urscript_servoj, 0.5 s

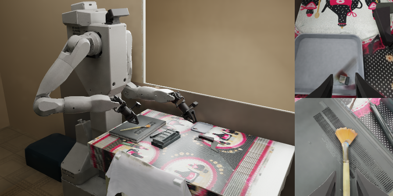R joints 11 -46 41 128 -24 -46 0, 310 -43 74, 38 53 -76, 80 -60 -1, 27. L joints -1 6 -5 -98 13 49 -9, 613 218 58, 73 -1 -68, 1 -100 1, 31. Camera 1354 -1455 888, -53 78 -34, 83 56 0
servoj([0.1842, -0.7977, 0.7232, 2.2257, -0.4226, -0.8007, -0.0036]) # right
rq_move(179) # right
servoj([-0.0220, 0.1120, -0.0823, -1.7144, 0.2196, 0.8548, -0.1510]) # left
rq_move(168) # left

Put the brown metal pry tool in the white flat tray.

servoj([0.1788, -0.7967, 0.7118, 2.2519, -0.4311, -0.8316, -0.0100]) # right
rq_move(176) # right
rq_move(166) # left
